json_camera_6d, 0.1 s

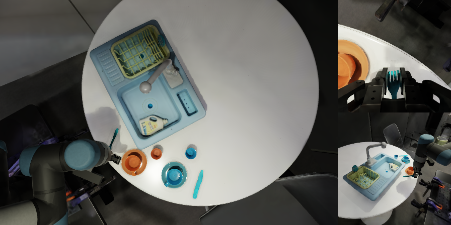R -219 144 919, -2 15 99, -92 -38 4, 17. Camera 995, -1 -7 -100
{"arm": {"position": [-0.219, 0.144, 0.919], "rotation": [-0.381, 0.914, -0.142, -0.924, -0.380, 0.038], "gripper": 0.017}}

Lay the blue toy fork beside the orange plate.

{"arm": {"position": [-0.220, 0.149, 0.951], "rotation": [-0.384, 0.913, -0.138, -0.923, -0.383, 0.036], "gripper": 0.000}}
